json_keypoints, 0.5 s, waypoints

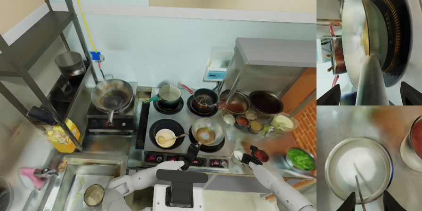R 523 -571 -10, 60 -19 -77, -30 -95 0, 31. L 508 -174 106, 74 -54 -40, -38 15 -91, 65. Camera -42 76 1209, 64 3 -77, 7 -100 2
{"right": {"points": [450.4, -547.8, 83.4, 530.3, -546.5, -9.7, 515.0, -595.1, -9.5]}, "left": {"points": [419.3, -109.3, 153.5, 492.1, -167.7, 66.8, 524.7, -180.3, 144.7]}}

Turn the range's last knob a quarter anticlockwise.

{"right": {"points": [405.9, -503.8, 96.3, 491.4, -495.6, 8.6, 480.8, -546.2, 8.8]}, "left": {"points": [425.0, -106.8, 158.5, 496.9, -164.3, 70.2, 530.9, -177.2, 148.6]}}
